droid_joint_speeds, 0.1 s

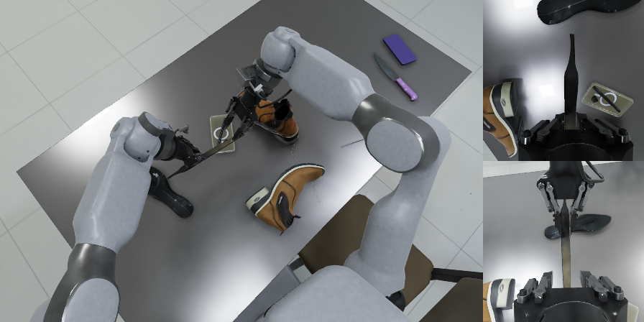R joints -97 -63 43 71 91 6 -77, 537 -185 260, 0 52 -85, 100 1 1, 39. L joints 111 79 -79 -71 92 -28 -58, 540 -89 216, 1 -45 -89, 100 2 0, 17. Camera 146 36 1104, 33 -22 -92, -56 -83 0

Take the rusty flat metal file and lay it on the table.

[-0.02, -0.02, 0.01, 0.02, 0.01, -0.01, 0.05, 0.56, -0.01, -0.02, 0.00, -0.04, -0.01, -0.01, 0.03, 1.00]
